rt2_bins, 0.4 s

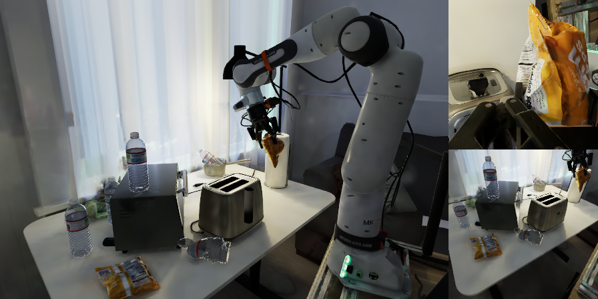R 364 -154 313, -42 4 -91, -89 18 42, 60. Camera -53 797 567, 53 -80 -26, -83 -55 0

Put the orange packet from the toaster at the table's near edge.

0 107 86 67 136 166 147 82
